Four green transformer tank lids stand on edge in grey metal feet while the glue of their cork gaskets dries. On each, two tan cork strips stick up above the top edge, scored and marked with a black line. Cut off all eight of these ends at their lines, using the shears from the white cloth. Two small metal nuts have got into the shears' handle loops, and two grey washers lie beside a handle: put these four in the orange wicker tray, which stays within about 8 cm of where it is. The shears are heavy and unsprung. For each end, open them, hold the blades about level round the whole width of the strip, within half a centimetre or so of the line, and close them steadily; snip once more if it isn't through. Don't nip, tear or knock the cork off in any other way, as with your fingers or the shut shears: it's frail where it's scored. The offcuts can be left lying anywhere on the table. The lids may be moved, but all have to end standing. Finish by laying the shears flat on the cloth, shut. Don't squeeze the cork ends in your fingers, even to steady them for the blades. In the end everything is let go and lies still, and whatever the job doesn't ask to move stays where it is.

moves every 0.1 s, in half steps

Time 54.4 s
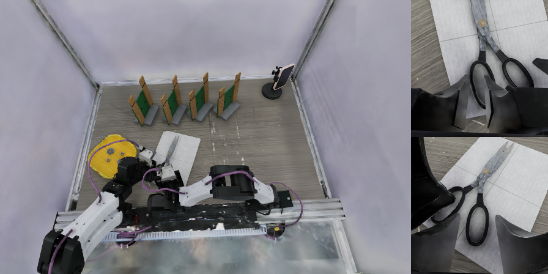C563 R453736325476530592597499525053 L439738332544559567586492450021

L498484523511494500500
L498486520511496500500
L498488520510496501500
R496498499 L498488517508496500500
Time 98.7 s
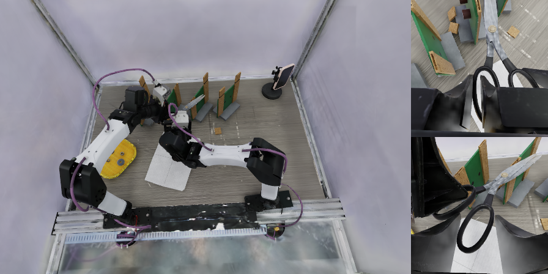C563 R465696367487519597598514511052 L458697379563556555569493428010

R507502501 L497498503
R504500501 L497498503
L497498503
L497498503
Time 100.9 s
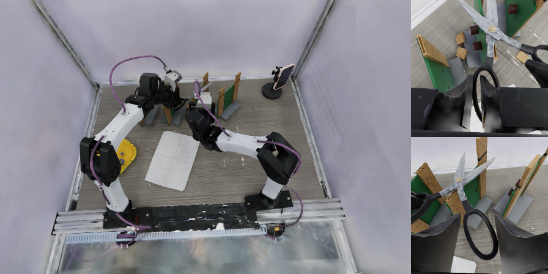C563 R493696389505518598600504494052 L468698399562553558571493430010

R498512526500492503500 L522480526507500498492
R492512520500492503500 L516478518506500497492
R489510517500492503500 L518476516506500497492
R491508519502492504500 L518476516506500497492
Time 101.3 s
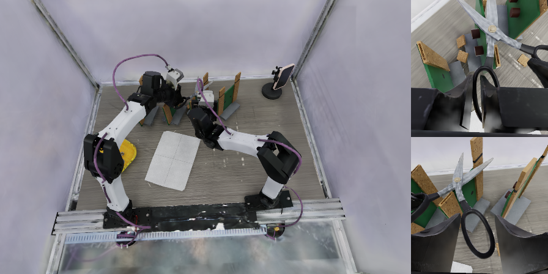C563 R495697391505519598600503494052 L469699401562553558571493430010

R492508520500494506500 L519476518507500498492
R495510520500494506500 L519478518
R492508520499494504500 L516478515
R488508516499494504500 L515478511
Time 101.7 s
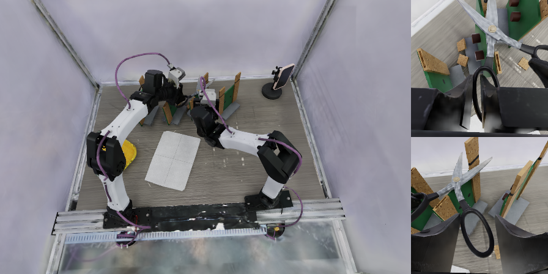C563 R497697393506519598600504493052 L471699404562553558571494430010

R483508512500492503500 L510476507
R481508509500492503500 L507476504
R479508508500492503500 L507474504
R479508508502492504500 L507474504
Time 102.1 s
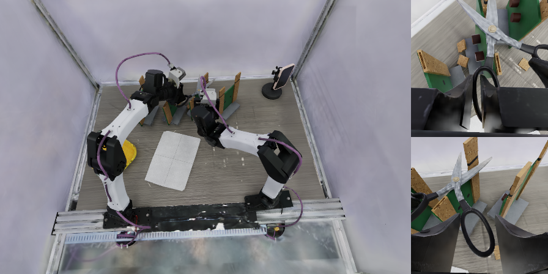C563 R497697393506519598600503493052 L472699404562552558571494430010

R482508508500492506500 L507476504
R483506506500494503500 L504484501
R487506505 L501494499
R492502503
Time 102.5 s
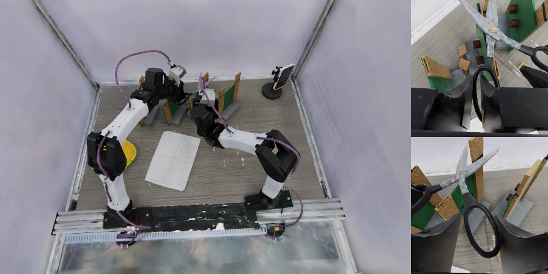C563 R496699394503519598600504496052 L472696405562551559571495430010

R496498502
R499492501
R500492500
R500492500
R500492500
R500492500
R500492500
R500492500
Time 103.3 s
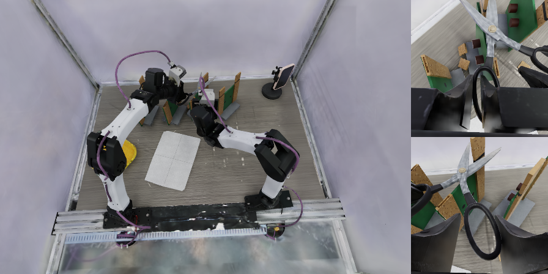C563 R495699394503519598600504497052 L472696405562551559571495430010

R501492501
R486494492502502510500
R472498483502504515500
R460496482502504515500
R454498485501504514500
R460504490500504508500
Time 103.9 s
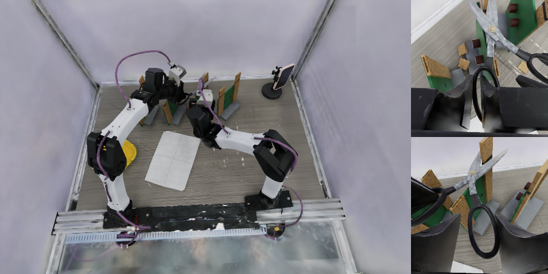C563 R490696393501517598599512497052 L472696405562551559571495430010

R472512495
R481514496
R474512495
R469510496
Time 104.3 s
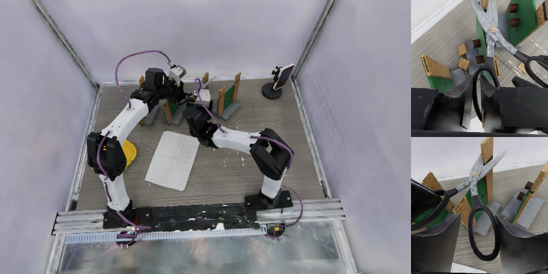C563 R489697393506517598599511492052 L472696405562551559571495430010

R470510494
R466506493497494503500
R464504491499492504500
R463502493497492503500
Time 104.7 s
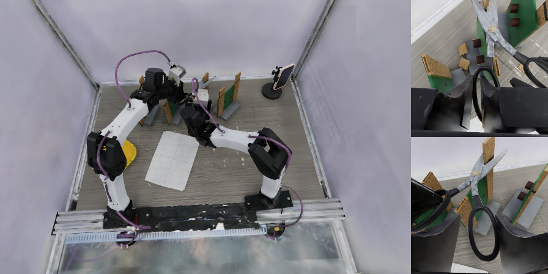C563 R488697393507517598599510491052 L472696405562551559571495430010

R464502491499492504500
R464502491497492506500
R464500491499490507500 L503500497
R464500491499490507500 L503500497
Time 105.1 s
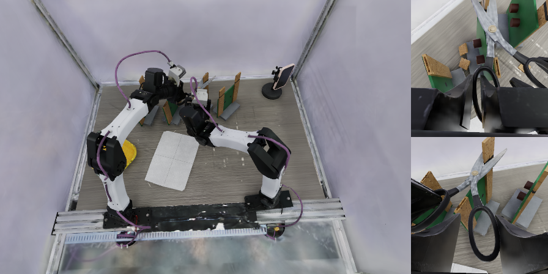C563 R488697394508518598599509490052 L472696405562551560571495430010

R464500491500490508500 L503500497
R464500491500490508500
R466500490500490508500 L503500497
R470500491500492506500 L503500497
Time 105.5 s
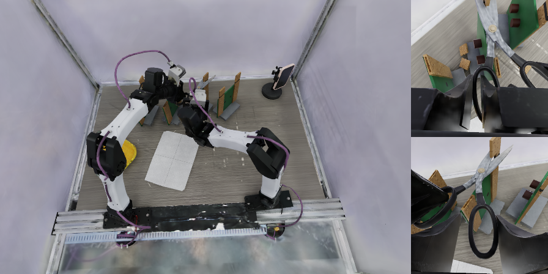C563 R484696392504518598599512494052 L472696405562551560571495430010

R486502498 L503502497
R504504504
R507504504
R507504504
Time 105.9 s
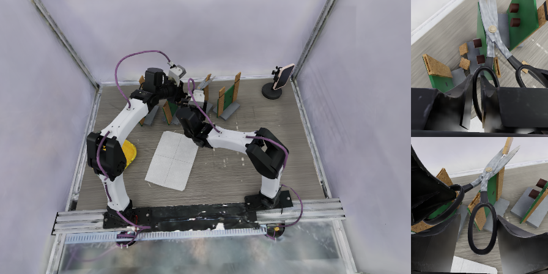C563 R483697392502518598599513495052 L472696405562551560571496430010

R507504504
R507504504
R507502504
R507502504
R509500503
R507500501
R506500500
R503500500
R504500501
hold
R525506499500498497500 L503500500
R542510498500498494500 L503502500
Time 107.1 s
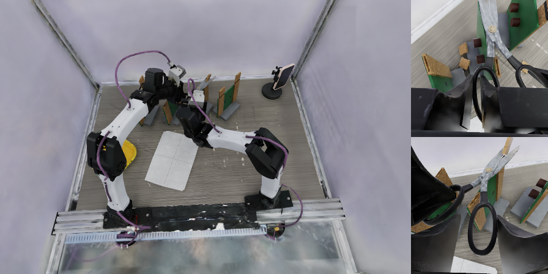C563 R483698392502518598599513496052 L472696404562551559571495430010

R557514498500496492500 L503504500
R558506496501498490500 L497504503
R551486501504500496500 L490502510
R541478506 L484500518503494503492
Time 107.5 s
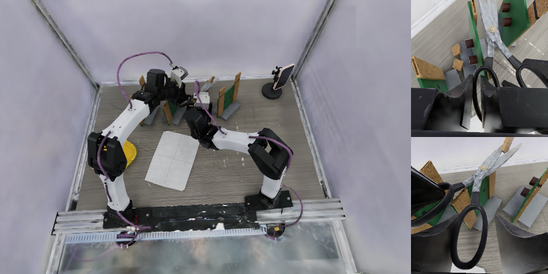C563 R489701393501519598599510497052 L475697403565551557569492428010

R540480507503502497500 L484500520503492506492
R535486503 L485500519503492506492
R533490503500502494500 L488502522502494504492
R530492503 L490500529502492504492
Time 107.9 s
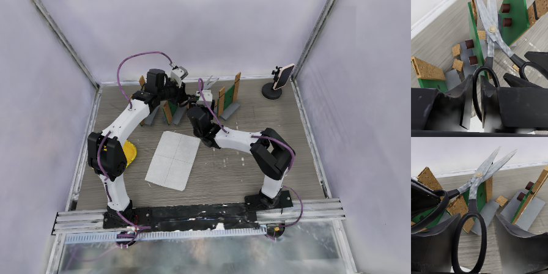C563 R491699395501518598599510497052 L475697403565551557569492428010

R530494506 L491500533502492504492
R533494509 L493500537502492504492
R533496509500504494500 L496506540502492504492
R530496503 L494516533499494507492
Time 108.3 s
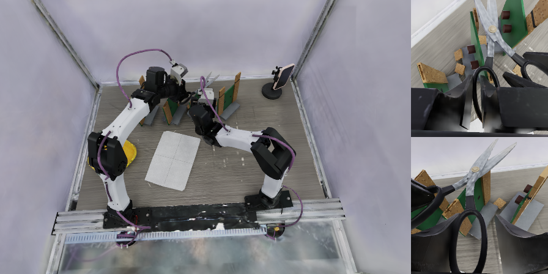C563 R493699397501518598599510497052 L475694405565548558569493428010

R525496499 L491522527496494507492
R521498495 L491522524496494507492
R518498495 L490520523497494506492
R518498495 L488520522499494507492
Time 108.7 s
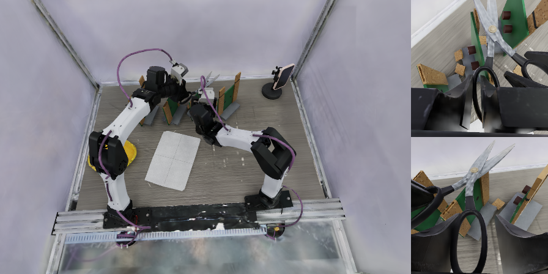C563 R493699397502518598600509497052 L476694405565549558569493428010

R520498494 L488520522499494507492
R518498495 L489520520497494506492
R515496495 L488514516499494507492
R510494498 L489508509500494506492
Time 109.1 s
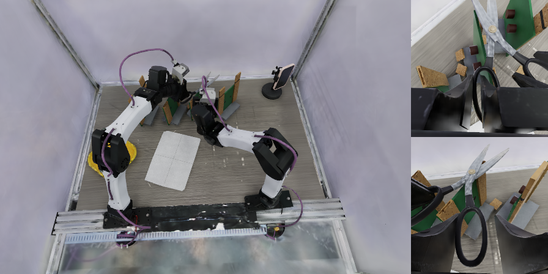C563 R495698396502517598600508496052 L476697407564551558570493429010

R506498497 L492500503
R504504498 L496496502
R504508498 L497494500
R504508498 L499494499
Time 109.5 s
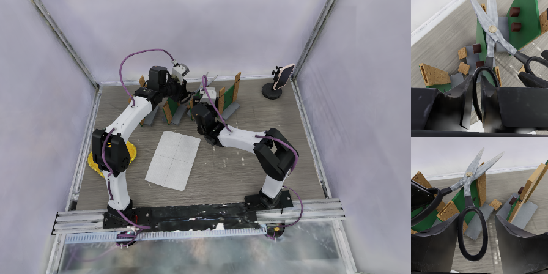C563 R495698396502517598600508496052 L475698408562552559571495430010

R503506500 L500494497
L501494499
L501494499
L500494497
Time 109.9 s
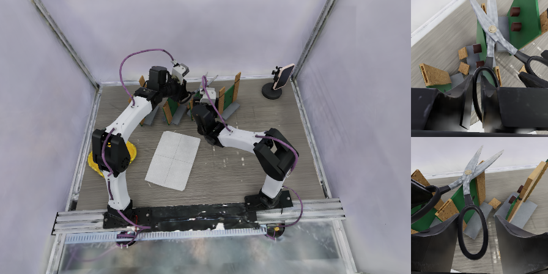C563 R496699396503518598600507496052 L475698408562552559571495430010

L501494499
L501494499
L501494499
R486504498500500506500 L500494497
R473508494500500508500 L500494497
R464510491500500511500 L500494497
R463512493500500511500 L501496499
R459512494500500511500 L501496499
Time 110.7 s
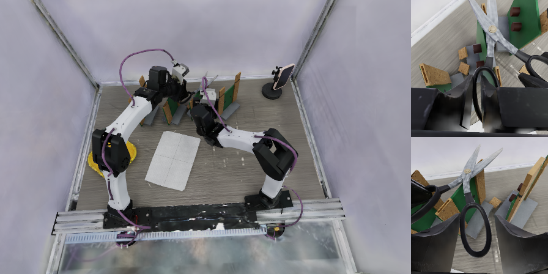C563 R495700395504518598599509494052 L475698408562552559571495430010

R457508499500498511500 L500496497
R459498503500498511500 L499496499
R459492503502498510500 L499496499
R459490503500498508500 L501496499
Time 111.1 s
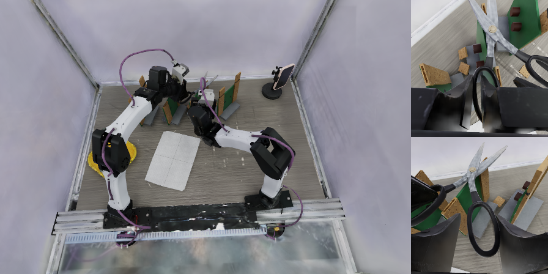C563 R492699396504518598599512494052 L475698408562552559571495430010

R459494503502498507500 L501496499
R463500501500496506500 L501496499
R469502501
R473502500
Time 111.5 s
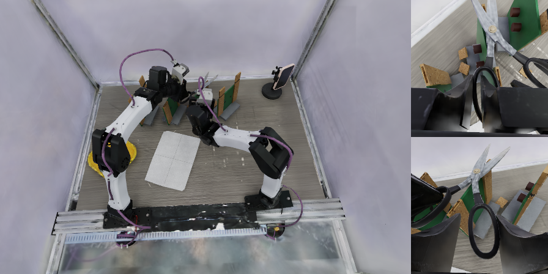C563 R491699396504518598599513494052 L475697408562551559571495430010

R473502500
R473502500
R473502500
R476502499
R483502498
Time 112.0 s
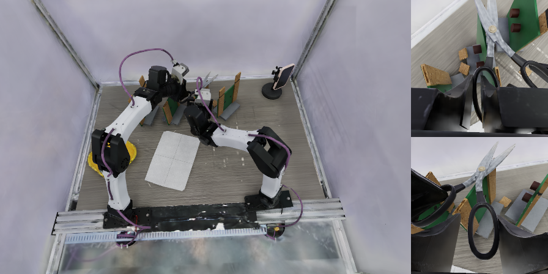C563 R488699396503518598599514495052 L475697408562551560571495430010

R492500500
hold
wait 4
R518498501500498492500 L500502497
R537496501501496484500 L498506496497502500492
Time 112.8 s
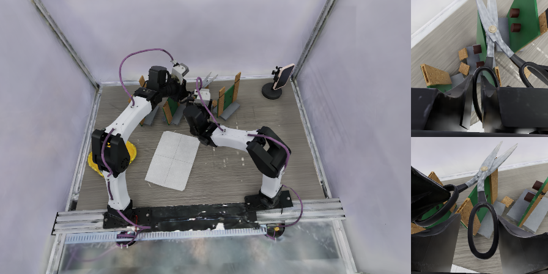C563 R487699396502518598599514495052 L475697408562551559571495430010

R555506502498500482500 L498500493
R571518500496502480500 L497494492496502502492
R562496495498506487500 L497480489
R542474487501506493500 L494468486
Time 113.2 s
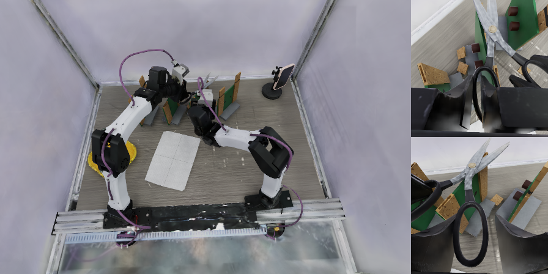C563 R493702396504520598600506495052 L475698407563552558571494429010

R517452470504506498518 L489452479503502500492
R507444454504508498518 L485434475507502498492
R491442439506508500514 L474430457511504497492
R476442429507508504500 L465444440508504497492
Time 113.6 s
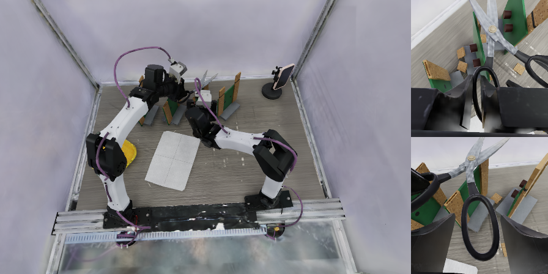C563 R491698391504520598600505495069 L473690402564549559570495429010

R472454425509504505500 L458480428504506498492
R473466423509502505500 L458506431503506500492
R485472437509502505500 L467522450501506501492
R495486432509498503500 L473532450503508500492
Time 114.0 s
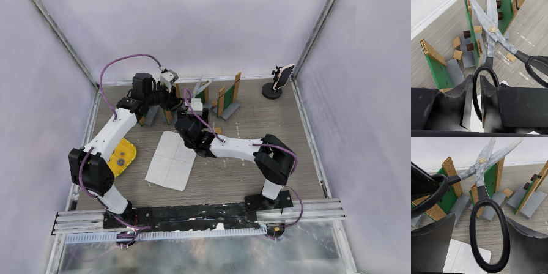C563 R482694379498517599600507500069 L467688390566548558568495427010

R503498426507496501500 L478532447504510498492
R512504432506496500500 L481528453504510498492
R518510427507498498500 L488526448504510498492
R528514428506500497500 L495522455506508497492
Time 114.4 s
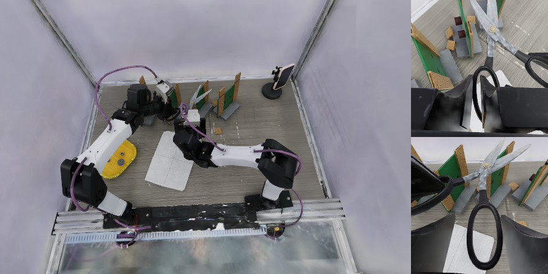C563 R479697368492516598600505507069 L464691380568547556565495424010

R534520428506502497500 L500530453503508497492
R533510449504504498500 L500528470501506499492
R540502463504508501500 L516524477499508499492
R546500471504510501500 L525522482500508500492
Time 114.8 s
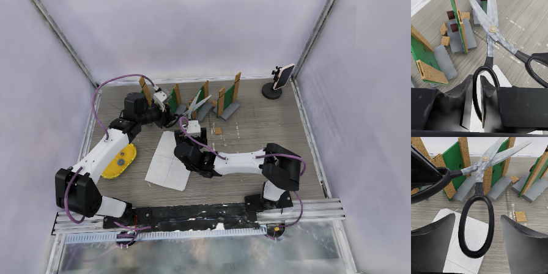C563 R480699360490515598599504510069 L463693374570544556564495423010

R550502470504512498500 L530526479497508500492
R547504467504510496500 L530526476497508500492
R544506476504510496500 L525524482497504500492
R545508481503510494500 L518522489496502502492
